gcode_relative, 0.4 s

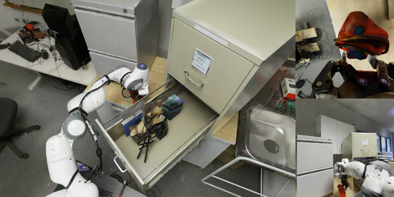R 730 9 83, 1 5 -100, 98 -18 0, 55. Camera 98 -350 1105, 52 25 -81, 43 -90 -1

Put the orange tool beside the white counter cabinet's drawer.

G91 G1 X-3.0 Y-4.1 Z28.6 A-0.3 B-0.4 C0.1 S73.5
